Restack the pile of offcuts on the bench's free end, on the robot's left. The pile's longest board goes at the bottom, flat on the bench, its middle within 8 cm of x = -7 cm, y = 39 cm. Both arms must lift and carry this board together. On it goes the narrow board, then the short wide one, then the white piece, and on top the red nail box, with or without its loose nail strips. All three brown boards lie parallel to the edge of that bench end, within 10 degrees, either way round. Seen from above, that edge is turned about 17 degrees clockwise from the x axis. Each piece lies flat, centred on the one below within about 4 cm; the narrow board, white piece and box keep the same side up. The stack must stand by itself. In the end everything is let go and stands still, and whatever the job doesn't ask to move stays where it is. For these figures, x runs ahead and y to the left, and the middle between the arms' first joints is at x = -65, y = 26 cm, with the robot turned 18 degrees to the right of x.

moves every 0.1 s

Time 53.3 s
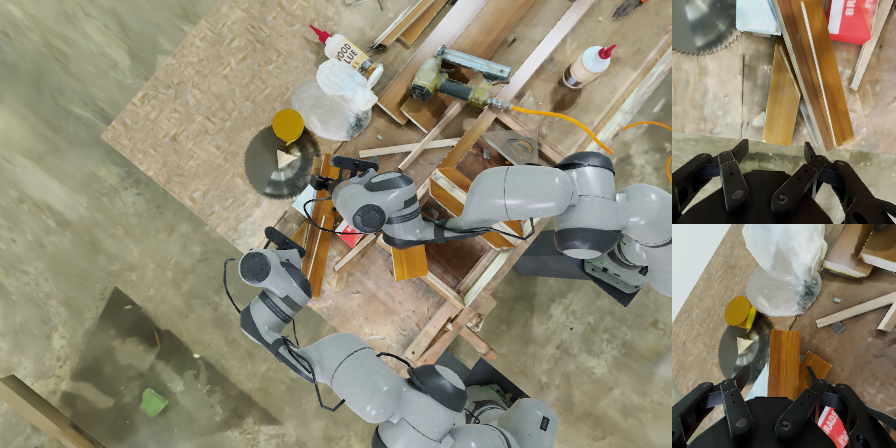C586 R500850306478589540595530486088e629753277 L460862243501600499581499442088e544743174

R493500504 L495504501
R500497500 L500496503
L501498502
hold
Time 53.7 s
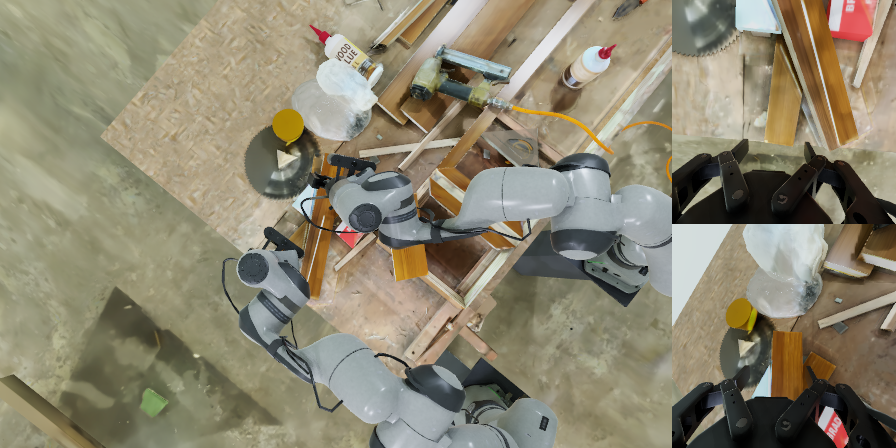C586 R499849307478589541594530485088e628755277 L460862244501600499581499441088e544744174

hold
hold
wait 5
L499514500
L498529500501500501500
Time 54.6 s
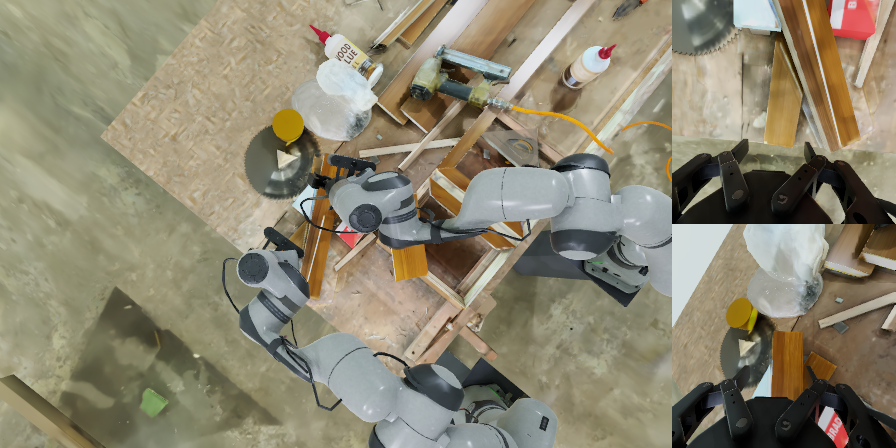C586 R499849307478589541594530486088e628755277 L459865244501600500581499441088e543746175

L497534501
L498527501
L495512505
L492508510
